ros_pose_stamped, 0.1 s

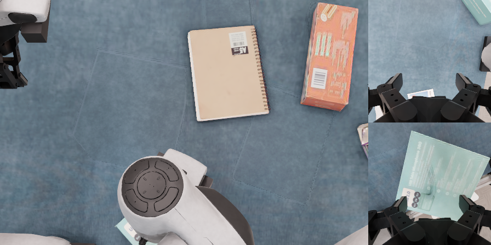R 86 21 158, -5 -1 -100, -44 -90 3, 85. L 328 246 318, -1 -1 -100, -100 -2 1, 85. Camera 14 -13 1020, 29 1 -96, 3 -100 0
right_pose: {position: {x: 0.0856, y: 0.0213, z: 0.1580}, orientation: {x: 0.974, y: -0.226, z: -0.023, w: 0.011}}
right_gripper: {position: 0.0848}
left_pose: {position: {x: 0.3279, y: 0.2465, z: 0.3182}, orientation: {x: 0.716, y: -0.698, z: 0.001, w: 0.009}}
left_gripper: {position: 0.0850}

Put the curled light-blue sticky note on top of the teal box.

right_pose: {position: {x: 0.0946, y: 0.0133, z: 0.2045}, orientation: {x: 0.975, y: -0.221, z: -0.002, w: 0.001}}
right_gripper: {position: 0.0850}
